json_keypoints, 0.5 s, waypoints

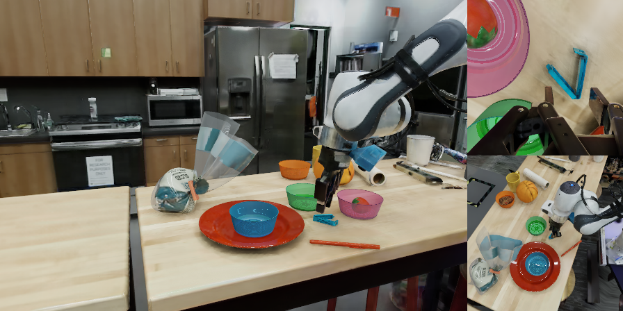R 425 5 42, 13 4 -99, -32 95 0, 44. Camera -63 645 373, 79 -57 -24, -59 -81 -1
{"arm": {"points": [408.8, 0.1, 160.7, 435.2, -24.9, 42.0, 414.8, 35.3, 41.8]}}

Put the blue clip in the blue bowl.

{"arm": {"points": [413.3, 3.0, 132.3, 439.2, -22.1, 13.5, 418.7, 38.3, 13.4]}}
